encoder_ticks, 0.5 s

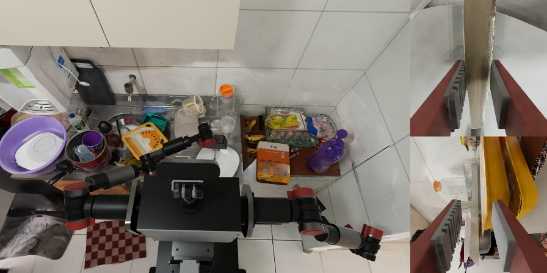R joints 83 -31 -143 -49 35 -81 114, 212 -526 87, 85 52 -1, -1 1 -100, 24. L joints -129 -123 154 -58 -20 87 -62, 401 -99 149, 12 -24 -96, -17 -96 22, 17. Camera -166 -41 1321, 48 0 -88, 2 -100 1
2991,1699,419,1492,2450,1131,3348,24,586,648,3797,1387,1819,3038,1341,17

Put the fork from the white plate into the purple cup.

2991,1699,419,1492,2450,1131,3348,23,589,626,3762,1354,1849,3093,1348,9
